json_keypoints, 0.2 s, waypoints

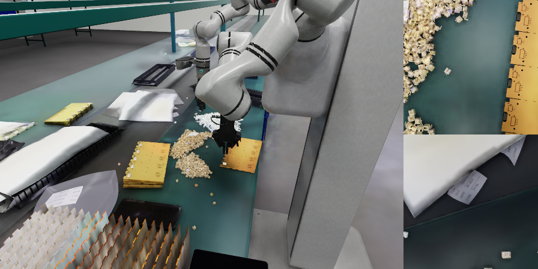R 328 -215 44, 1 0 -100, -29 -96 0, 16. L 166 122 50, 0 0 -100, -99 -11 0, 4. Camera 66 803 479, 22 -85 -48, -97 -25 0
{"right": {"points": [327.7, -215.3, 164.1, 333.5, -198.3, 44.1, 323.2, -232.6, 44.1]}, "left": {"points": [165.3, 121.1, 170.1, 153.5, 120.4, 50.0, 177.5, 123.0, 50.1]}}

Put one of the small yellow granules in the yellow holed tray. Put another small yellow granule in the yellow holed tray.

{"right": {"points": [327.1, -214.9, 163.9, 332.8, -197.5, 43.9, 322.3, -232.6, 43.9]}, "left": {"points": [165.2, 120.9, 170.1, 155.7, 120.5, 50.0, 175.5, 122.7, 50.1]}}
